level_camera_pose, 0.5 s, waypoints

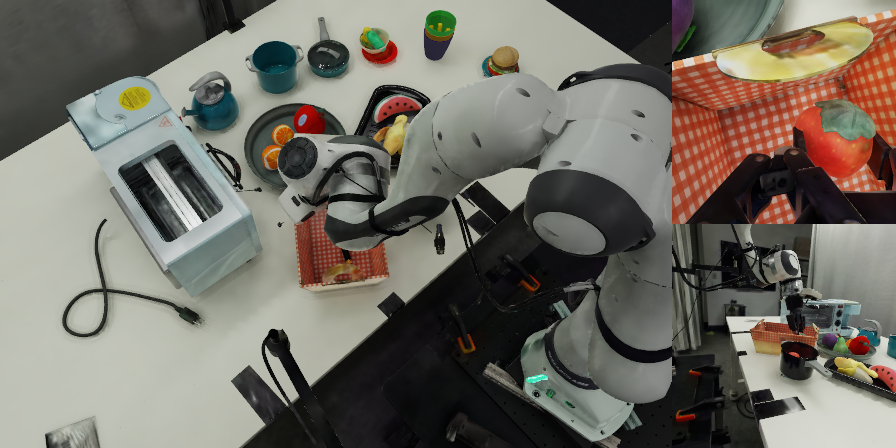R 7 988 547, 21 94 28, 97 -17 -18, 46. Camera 1059, -1 89 45, 100 1 0
R502747387521594528597483482046

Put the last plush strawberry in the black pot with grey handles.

R519724387532594508595468500006
